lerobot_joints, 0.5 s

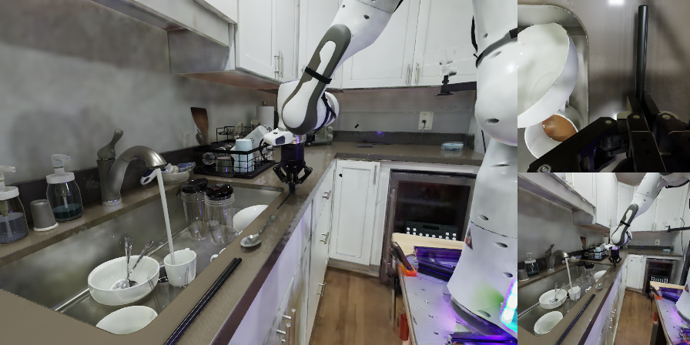R joints -31 14 -2 -134 -14 153 -110, 442 -302 18, 0 -14 -99, -100 -1 0, 7. Camera 239 534 278, 35 -91 -23, -93 -36 0
{"j1.pos": -31.3, "j2.pos": 14.0, "j3.pos": -1.7, "j4.pos": -134.3, "j5.pos": -13.7, "j6.pos": 153.1, "j7.pos": -110.1, "grip.pos": 8}

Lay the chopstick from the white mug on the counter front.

{"j1.pos": -31.3, "j2.pos": 13.1, "j3.pos": -1.6, "j4.pos": -134.6, "j5.pos": -13.5, "j6.pos": 152.4, "j7.pos": -110.2, "grip.pos": 37}
